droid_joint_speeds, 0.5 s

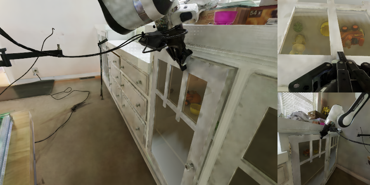R joints -16 18 8 -125 -38 172 41, 666 -64 -148, 48 -11 -87, 25 97 2, 0. Camera 216 -380 -4, 53 72 -44, 81 -59 1

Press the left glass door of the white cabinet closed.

[-0.02, 0.05, 0.02, 0.06, 0.01, -0.01, -0.04, 1.00]
